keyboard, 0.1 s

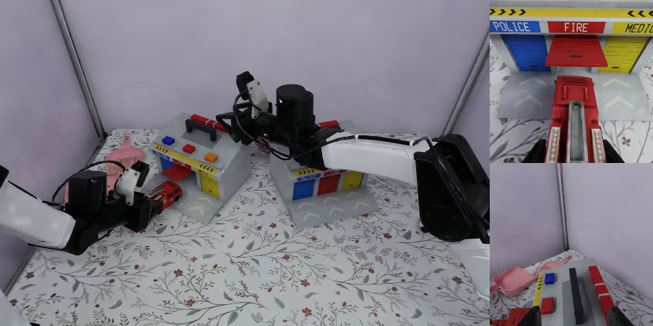R -41 410 673, -78 8 62, 62 3 78, 51. L -234 584 556, 45 47 76, 86 0 -51, 41. Camera 657, -1 64 77, 100 1 0

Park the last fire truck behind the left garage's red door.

R> r7 s1 x1 L> d3 f8 w3 x41
